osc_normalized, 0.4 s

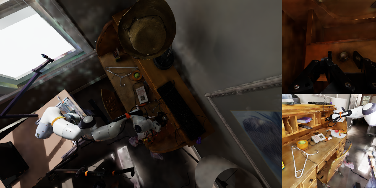R 741 -621 197, 73 -36 -58, 44 90 0, 47. Camera 595 -426 1302, 10 12 -99, 74 -67 0

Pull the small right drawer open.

[0.004, -0.002, -0.005, 0.000, 0.000, 0.000, -0.11]
